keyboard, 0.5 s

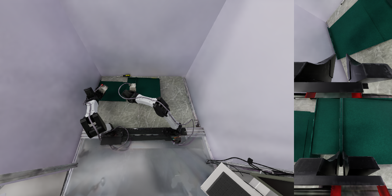R -113 851 552, 5 50 86, 100 -6 -2, 9. L -443 792 519, 2 53 85, 78 52 -35, 33. Camera 965, 2 86 51, 100 -3 0

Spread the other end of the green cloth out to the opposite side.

R> r3 x9
